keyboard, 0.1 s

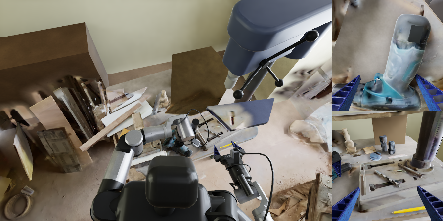R 312 1086 367, -23 25 94, 97 2 23, 103. L 68 1177 413, 0 100 4, -47 3 -88, 102. Camera 1212, -1 88 48, 100 1 0

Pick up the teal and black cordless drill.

L> w1 q1
